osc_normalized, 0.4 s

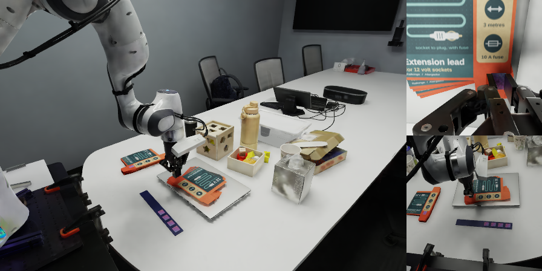R 545 27 70, 4 1 -100, -99 -9 -4, 18. Camera 123 -661 629, 57 69 -44, 77 -64 -2

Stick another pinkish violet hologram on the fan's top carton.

[-0.001, 0.000, -0.039, 0.000, 0.000, 0.000, 1.00]
